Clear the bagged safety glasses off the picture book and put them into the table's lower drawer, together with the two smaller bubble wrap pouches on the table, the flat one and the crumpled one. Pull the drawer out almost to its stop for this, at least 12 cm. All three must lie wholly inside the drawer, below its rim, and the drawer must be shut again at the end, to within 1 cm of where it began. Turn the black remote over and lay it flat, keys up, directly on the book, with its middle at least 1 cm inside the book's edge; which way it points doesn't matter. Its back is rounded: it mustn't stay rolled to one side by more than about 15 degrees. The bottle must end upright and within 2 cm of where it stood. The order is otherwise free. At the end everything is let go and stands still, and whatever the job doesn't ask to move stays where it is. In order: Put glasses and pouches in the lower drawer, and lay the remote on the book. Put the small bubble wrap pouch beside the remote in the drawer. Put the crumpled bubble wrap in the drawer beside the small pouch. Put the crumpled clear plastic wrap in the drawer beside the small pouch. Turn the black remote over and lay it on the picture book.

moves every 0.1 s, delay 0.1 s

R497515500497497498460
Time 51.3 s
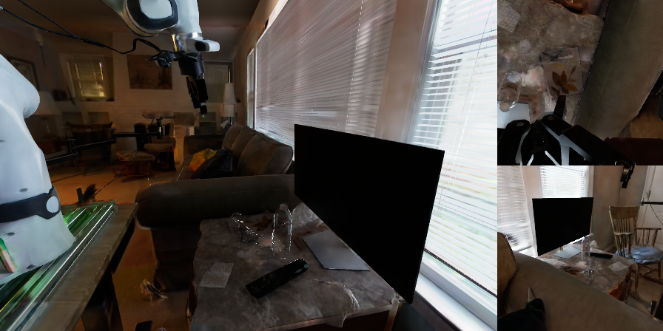C515 R459503425508597525454481587088e364413335

R495530500493495495460
R493543500490492493460
R494537500491493493460
R495539499490493493470
R497539498490493492480
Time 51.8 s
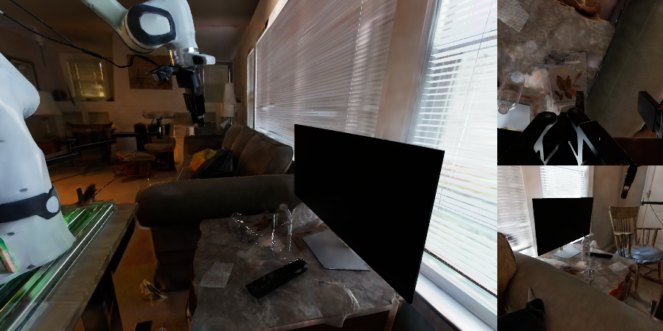C515 R456513425511598518447490584052e365413338

R496544498489493491489
R498536498491495493500
R498538498491494493500
R499539498490493493500
R498544498489492492500
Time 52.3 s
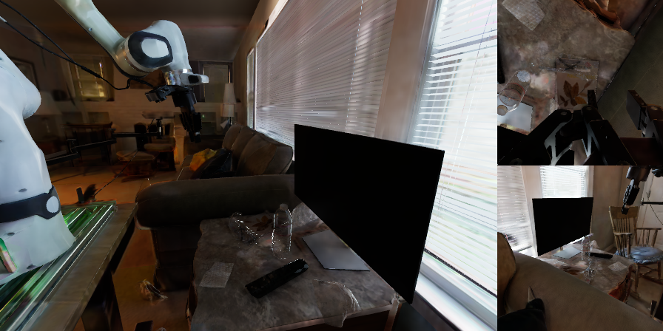C515 R453528425518598508439505579036e369412343

R499536499491494494500
R498538501492494495500
R498540501492493495500
R497545501491491494500
R497538502494493496500
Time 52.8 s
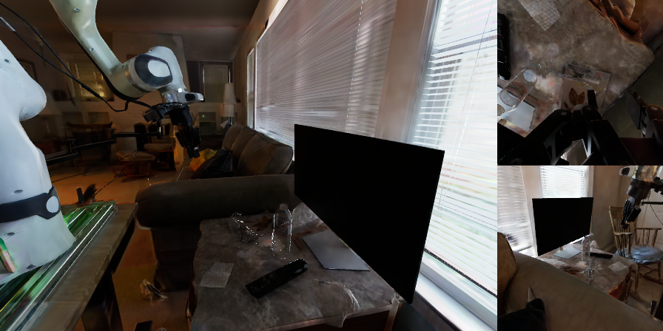C515 R451542425526596498432520570036e376412350

R496539503495492498500
R496541504494491498500
R495545505493489498500
R496537507496492499500
R496539510496491501500
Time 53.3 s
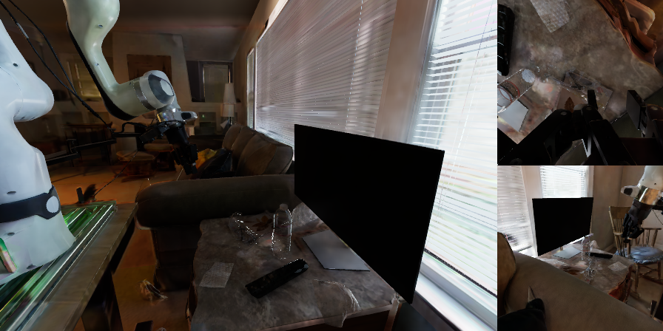C515 R447559423533594492424531556036e391413358

R498541511496490501500
R497546510495488500500
R499539509495492501500
R498542509495491502500
R498543510495489501500
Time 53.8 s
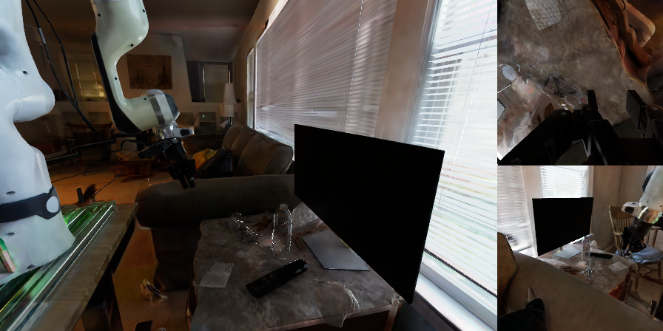C515 R444571424533594492417533544036e408418362

R497548510494486501500
R499539508495490501500
R498541509496489502500
R499543509496487502500
R498546509495485502500
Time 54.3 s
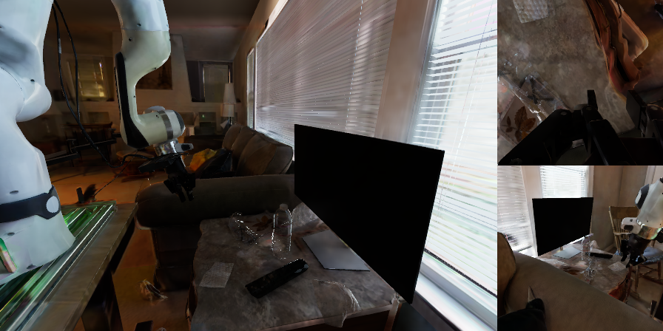C515 R441586426531595491409532527036e425429369

R497551508495485502500
R496553509495483503500
R497554509495483503500
R498555509495483503500
R499555510495483502500
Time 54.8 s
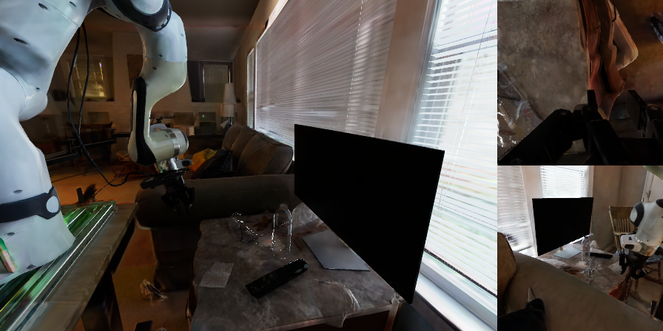C515 R437601427528596492405529509036e434440376

R499556510495483501500
R501545509497487500500
R501545510498489500500
R503546510499489499500
R504550510499489498500
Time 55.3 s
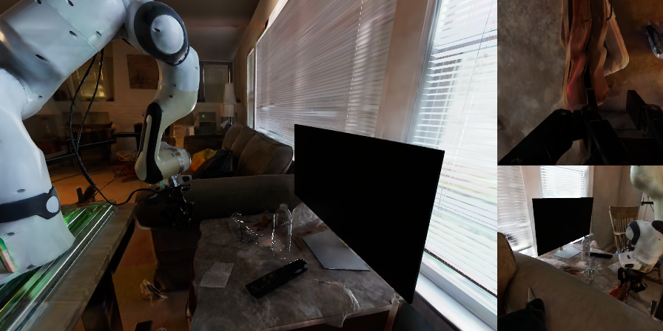C515 R435618428526596493404526493036e441455384

R504542509499491498500
R504545509500493497500
R505547511502494496500
R506549511503495495500
R506543510503497495500
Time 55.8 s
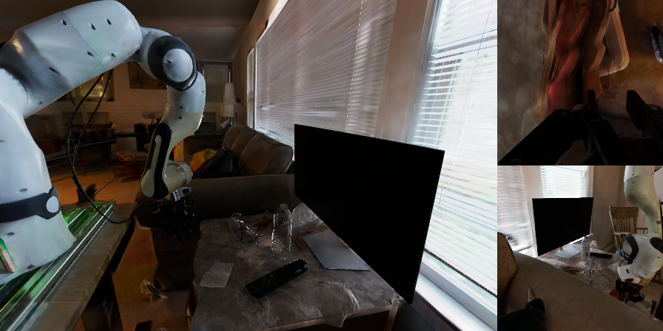C515 R434632430528596495405527483036e444468389

R505540510503499495500
R506535510504499495500
R507530510504499496500
R507526508503499496500
R507522507503500496500
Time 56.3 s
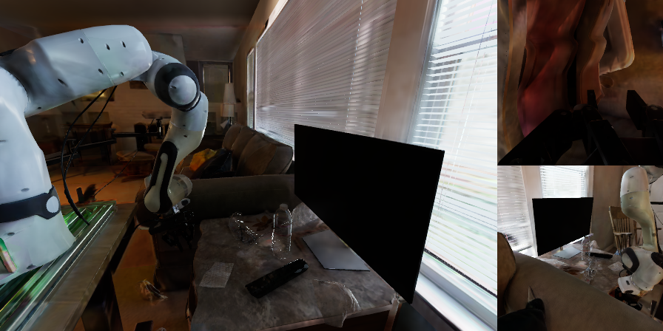C515 R434645432531595499406530482036e445480393

R507519507502500496500
R506516507502500496500
R506515506502499496500
R506514506502499496500
R506514505502499497500
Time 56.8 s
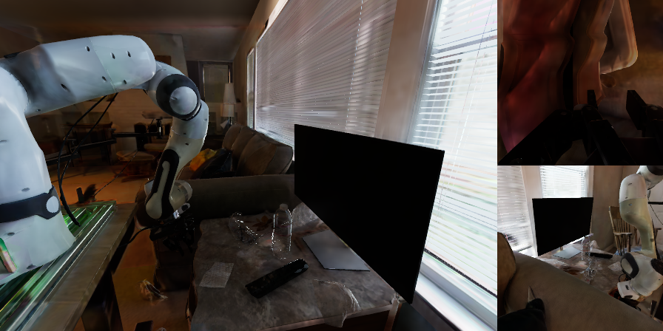C515 R434651433533595500407532481036e445486394

R506511505502500497500
R506508504502500497500
R506505504502500497500
R506503504502500497500
R506503503
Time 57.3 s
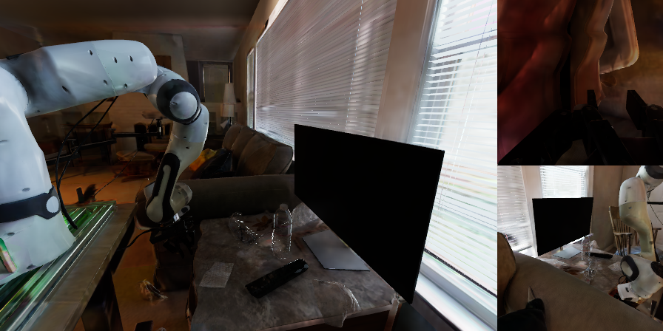C515 R434653433533594501407532482036e445488394

R506503503
R505502502
R503502502
hold
hold
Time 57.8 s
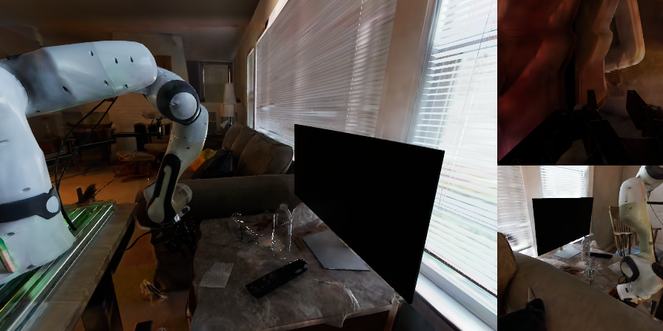C515 R436653434535594502408535482036e444488395

hold
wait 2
R505510501500500498500
R510520503501500495500
R514527504501500493500
R514530505501500493500
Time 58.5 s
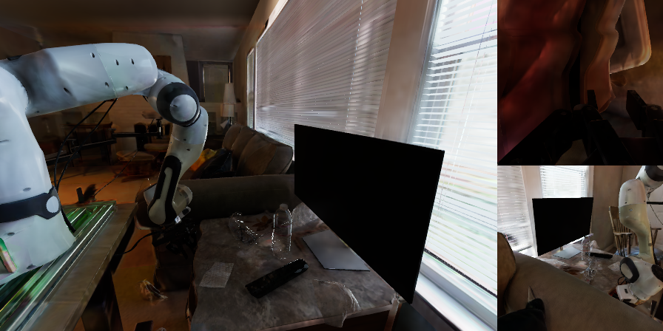C515 R438655434538592503409538482036e444491396

R515523506501500494500
R517516507501500494500
R519509507501500495500
R520505506501500495500
R514502504501500497500
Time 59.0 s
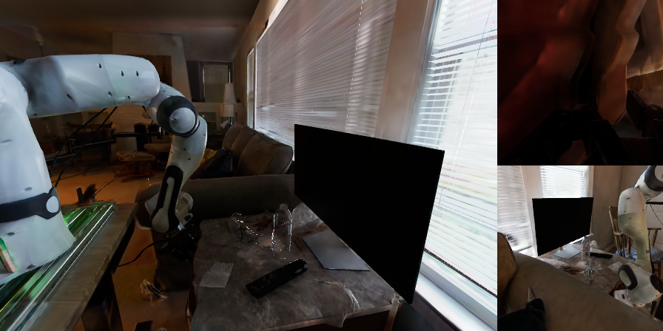C515 R445662436546589504413546483036e442498398

R508501502
R506506502
R505511502
R505516502
R505520501
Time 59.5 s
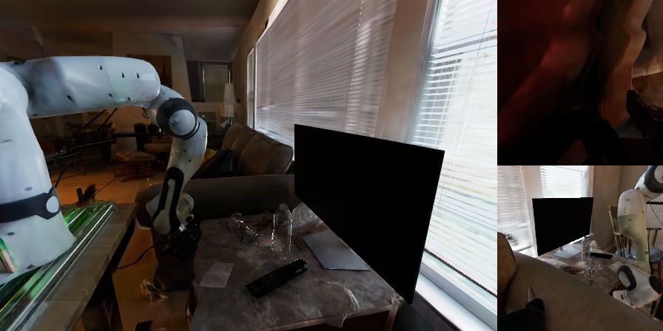C515 R445664436547588504413547483036e442499398

R504516501
R504510501e495510504
R500500500
hold
hold
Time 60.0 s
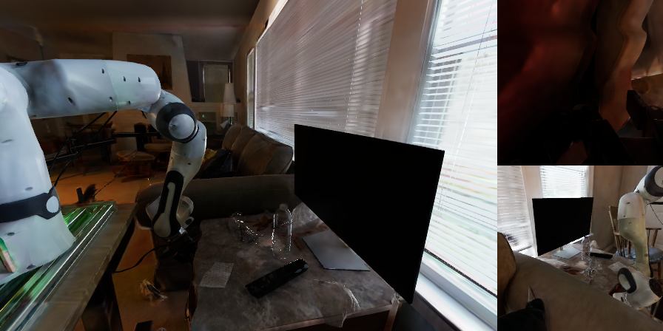C515 R445666436548588504414548483036e441502398

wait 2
Re503500497
R498500500
R496500499499500502500e498499502
R494501499e498499502
R491502499499500503500
R489503499499500504500
R486505498499501505500
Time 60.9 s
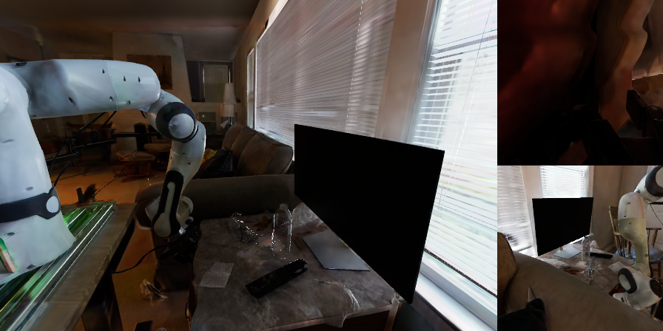C515 R445666436548588505414548482036e440502399

R483505497499501506500
R480506497499501506500
R473505495498501511500e499500501
R468505494497501515500e501499499
R461503492496500521500
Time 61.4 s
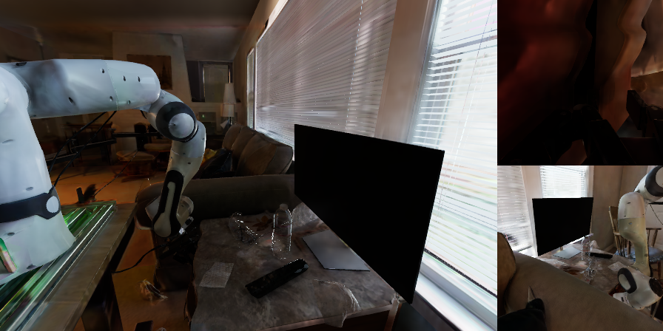C515 R443667436543590504411543483036e441501399

R457501491495499525500
R454500489494499528500
R452498489495499529500
R451498488496499526500
R453498488497499521500
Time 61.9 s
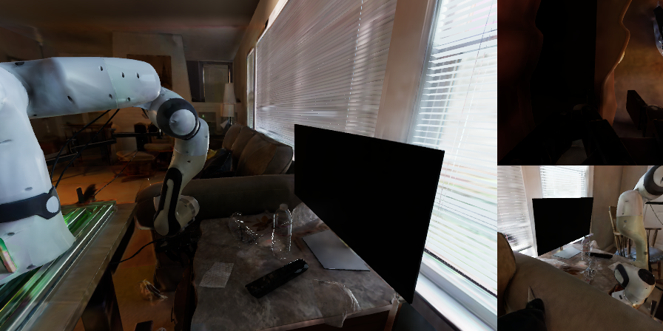C515 R431666434519598500403519482036e442500397

R459499489498499516500
R461499490498499512500
R464499490498499510500e502503497
R466499491498499509500
R469499491499499508500
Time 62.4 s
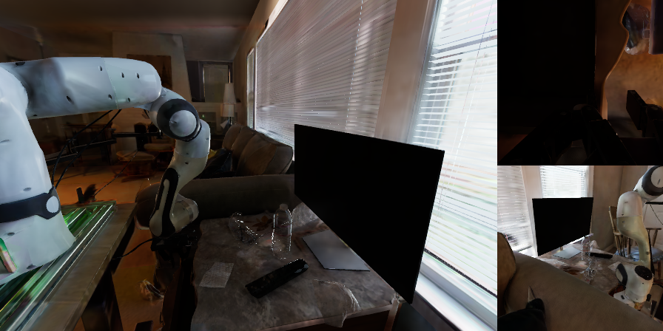C515 R421666432505600499402505481036e444501395

R473499492499499507500
R475499493498499507500
R476499493498500508500
R476499493498500508500
R475499493498499508500
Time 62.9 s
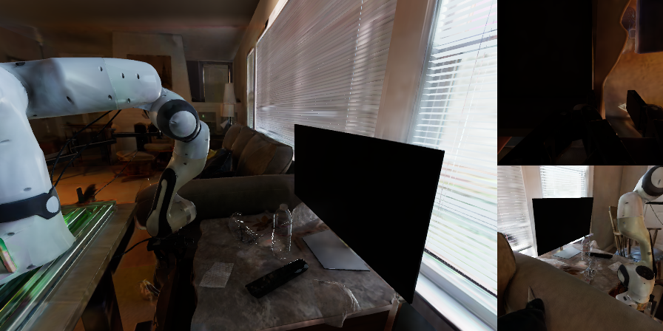C515 R417666432501600498402501482036e444501395

R478499493499499507500
R481499494499499506500
R484499494499499506500
R485499495499499505500
R486499495499499505500e502502498
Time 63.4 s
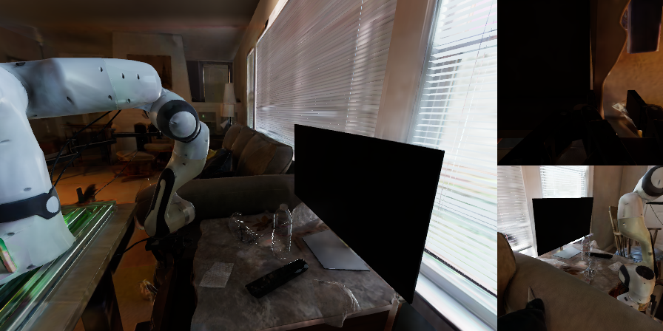C515 R415666431499600498402499481036e444501395

R486499495499499505500
R487499495499499504500
R491500496500500503500
R496500497
R500500498
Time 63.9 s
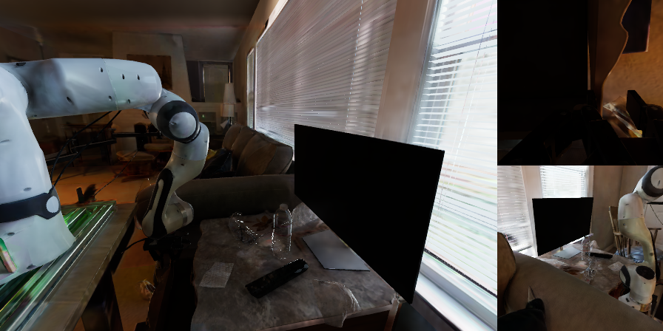C515 R411665430495600497402494481036e444502395

R502500499
R502500500
R502499501
R502499502
R502499502
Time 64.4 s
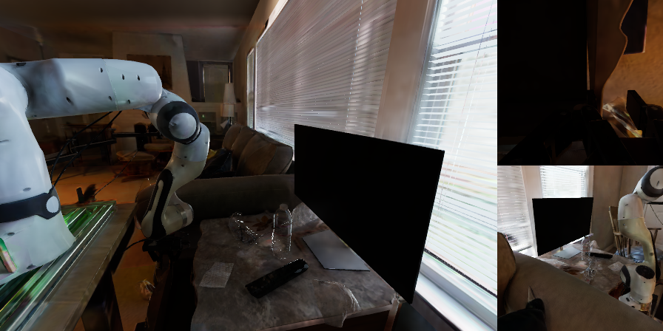C515 R411666429494600497402494481036e445500394

R502499502
R502499502
R502499502
R502499502
R503476503501500498500
R504452503502500496500
R510430503503500495540
R517416501504501494540
R531413498505500494540
R529435494503500495540
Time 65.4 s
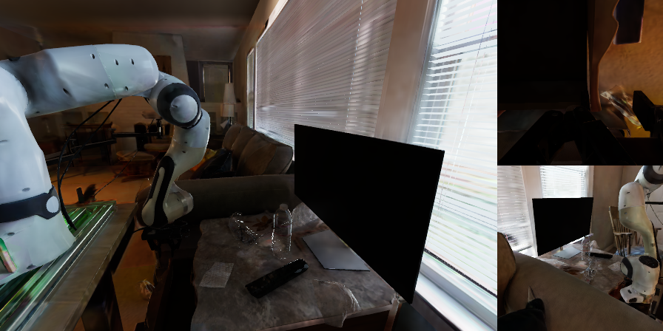C515 R412651432495600501402496480052e446489393

R534439493504500496531
R537440493505500498522
R542435495507499498513
R550434485507499497500
R554435475506500496500
